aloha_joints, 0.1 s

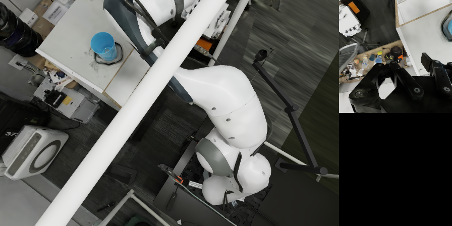R joints -36 17 18 -52 -7 87 -1, 609 -267 627, 28 -12 -95, 36 93 -1, 52. Camera 278 40 1224, 10 -14 -99, -82 -58 0
[-0.634, 0.291, 0.322, -0.906, -0.120, 1.518, -0.012, 0.59]

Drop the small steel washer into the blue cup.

[-0.656, 0.297, 0.317, -0.899, -0.101, 1.534, -0.036, 0.60]
